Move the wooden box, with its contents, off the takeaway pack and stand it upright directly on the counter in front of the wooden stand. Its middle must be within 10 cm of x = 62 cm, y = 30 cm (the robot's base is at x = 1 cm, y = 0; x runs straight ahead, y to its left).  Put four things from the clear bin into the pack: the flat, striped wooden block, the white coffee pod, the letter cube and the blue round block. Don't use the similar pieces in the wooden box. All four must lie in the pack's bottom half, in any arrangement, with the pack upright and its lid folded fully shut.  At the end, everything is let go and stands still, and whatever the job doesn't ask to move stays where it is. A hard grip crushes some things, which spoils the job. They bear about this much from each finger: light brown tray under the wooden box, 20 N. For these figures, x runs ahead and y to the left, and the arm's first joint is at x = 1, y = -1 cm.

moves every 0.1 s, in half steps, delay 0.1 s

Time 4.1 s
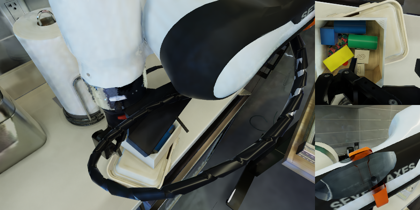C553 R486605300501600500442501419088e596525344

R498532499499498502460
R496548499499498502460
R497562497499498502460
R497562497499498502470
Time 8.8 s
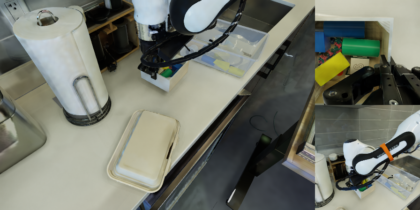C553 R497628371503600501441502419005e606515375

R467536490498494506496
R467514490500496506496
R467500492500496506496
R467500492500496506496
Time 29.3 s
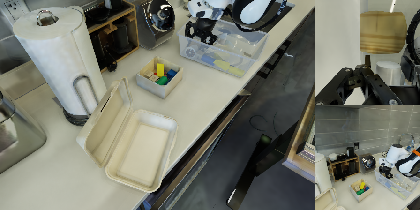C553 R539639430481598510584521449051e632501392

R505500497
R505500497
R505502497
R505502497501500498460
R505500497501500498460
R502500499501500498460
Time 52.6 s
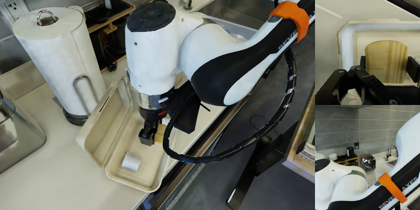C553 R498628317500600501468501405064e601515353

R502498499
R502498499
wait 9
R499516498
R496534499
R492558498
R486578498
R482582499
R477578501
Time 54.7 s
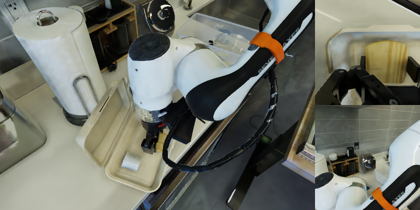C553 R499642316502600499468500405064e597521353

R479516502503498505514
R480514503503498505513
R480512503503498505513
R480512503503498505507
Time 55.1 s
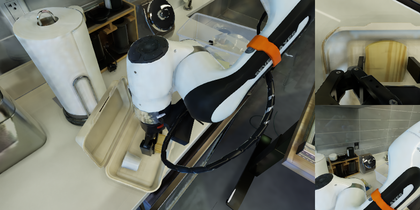C553 R498642316502600499468500405073e597523353

R482512503
R489512501
R494508500
hold
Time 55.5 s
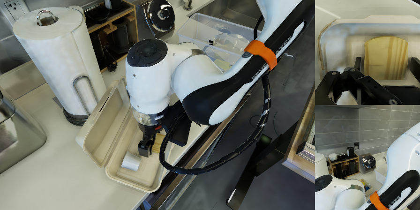C553 R496644316500600500469500405077e596524352

hold
R499496502
R502496501
R508474502
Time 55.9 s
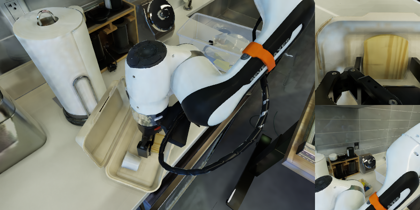C553 R495644316500600500469500405077e596524352

R514450502
R522410502
R535376502
R560362524499492496460
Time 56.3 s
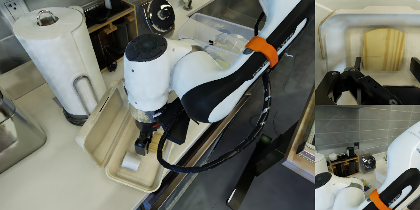C553 R493639317497600501469500405077e597522352

R582360547497484495460
R603392595497466495460
R618426635495450494460
R626454658495440496460
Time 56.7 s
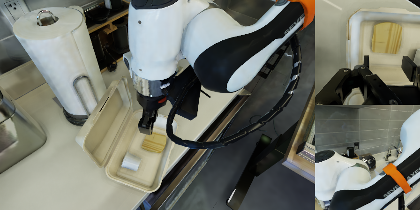C553 R497621324495600501477500403050e606510356

R627470663494436500460
R624474658493434502465
R623472649494432505475
R621470642494430505485
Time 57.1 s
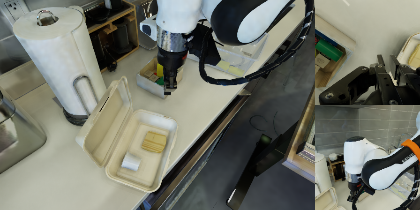C553 R509616350495600499507499400011e618499366

R617468641494428507495
R615468640496428507500
R610470641496428507500
R607470640495430509500
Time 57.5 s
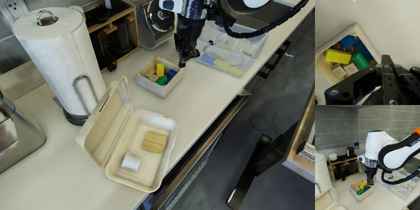C553 R521612375493600494540498408000e630492372

R603472637495430509500
R600472636495432509500
R598472635496432507500
R593488623496440505500
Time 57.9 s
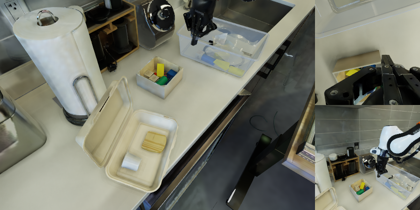C553 R533609400491599491568499426000e640488375

R588500612494448505500
R569518577493462502500
R554530551494476500500
R533528516494486500500
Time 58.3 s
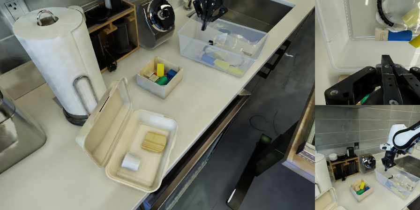C553 R544609420491599490582502443000e644488379

R518520497494490500500
R510510488496492501500
R507502490496494501500
R505500489498494501500
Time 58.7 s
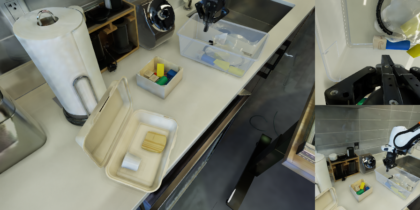C553 R546612422492599488584500445000e644489381

R505500489498494501500
R505500489
R505500489
R507500492
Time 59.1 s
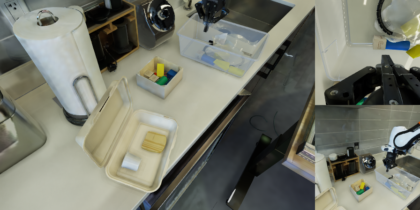C553 R546612421492599488585501447000e644489381

R506500495
R505498497
R504496499
R502496501
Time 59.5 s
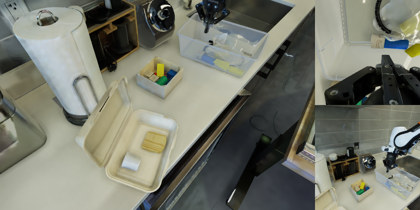C553 R547612420492599486585500448000e644489381

R502496501
hold
hold
hold
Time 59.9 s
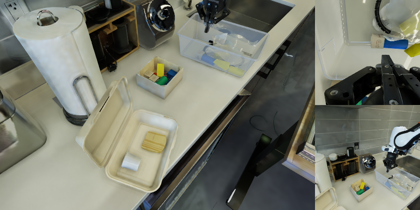C553 R547612420492599487585500448000e645488381

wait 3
R497530497
R493558494
R490594491
R484624489
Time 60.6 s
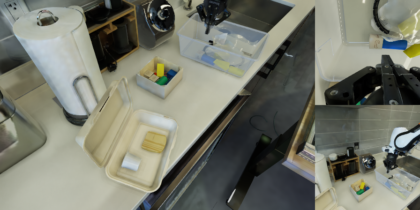C553 R548614419491599486585500448000e644489381

R483626493
R481616494
R486598498
R489582503
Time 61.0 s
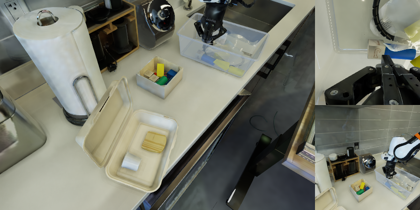C553 R548629417491598485586500449000e640494388

R490556505
R491538508504504499500
R485530510
R479530515
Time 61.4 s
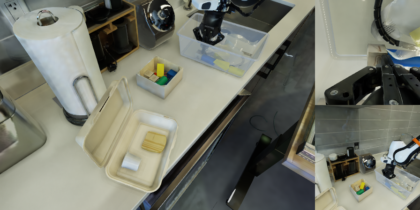C553 R547634417490598485586500448000e638497391

R474530517
R467530521
R462530522
R462530524
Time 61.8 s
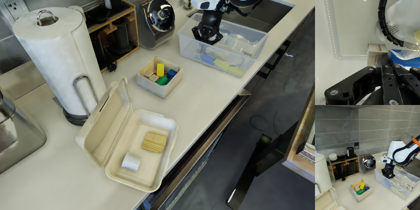C553 R546634418490598486585501448000e638497392

R463530525
R466530523502502494500
R473516519500502492500
R481502513500502492500
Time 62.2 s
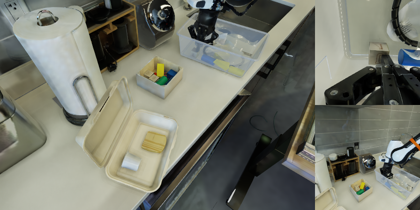C553 R541634420488598486585503448000e636499393

R488488511500502492500
R491478510502502492500
R497478512502506499540
R502478515505512506540
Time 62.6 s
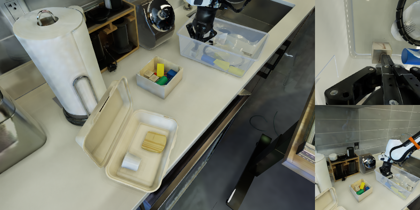C553 R540632422489598486585502448001e636499393

R505486512503512505540
R507494506501510502535
R506502500502508501526
R501504496500506500517
